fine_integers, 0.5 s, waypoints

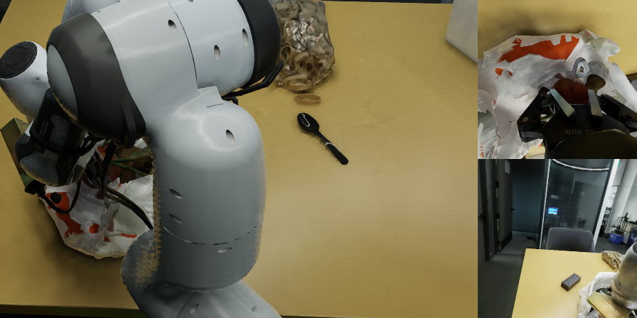R 397 259 51, 25 -14 -96, 82 55 13, 61. Camera -393 -77 967, 68 7 -73, 9 -100 0
39745,25906,5124,13610,25038,-73,6106

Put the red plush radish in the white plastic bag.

39145,26270,4814,13421,25110,-51,2183
